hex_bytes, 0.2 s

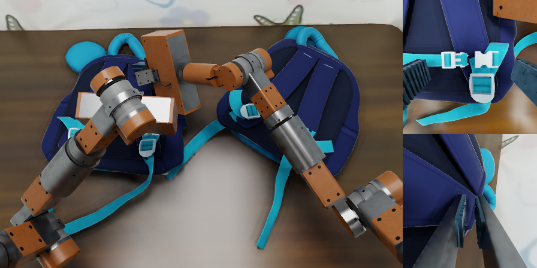R -132 890 507, -63 66 42, -22 -67 71, 9. L -121 842 347, 2 99 16, 100 -1 -7, 88. Camera 957, 0 93 37, 100 0 0

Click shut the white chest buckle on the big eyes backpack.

7F37EA81881D7F1812E3F800800800800800800000
